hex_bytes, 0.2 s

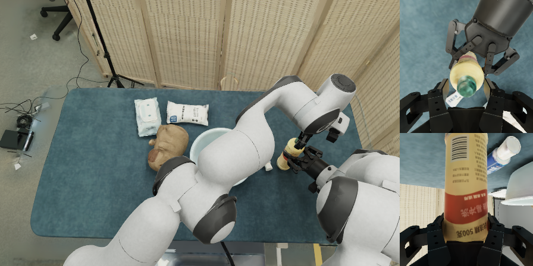R 377 984 457, -50 36 79, -84 0 -54, 52. L 380 894 457, -1 100 0, -52 -1 -85, 52. Camera 1122, 1 88 47, 100 -1 0

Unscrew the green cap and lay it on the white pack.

800800800800800800DBB803802834800800800636
